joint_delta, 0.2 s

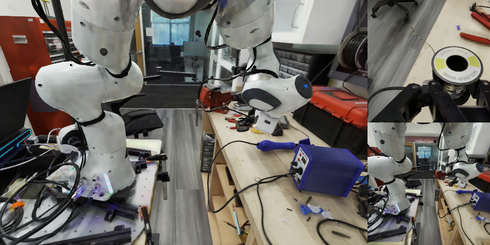R joints -49 37 59 -127 23 141 50, 505 220 122, -14 70 -70, 91 36 18, 39. Camera 209 -477 480, 4 89 -45, 100 -4 3

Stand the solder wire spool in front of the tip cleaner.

R549583489557532511533461
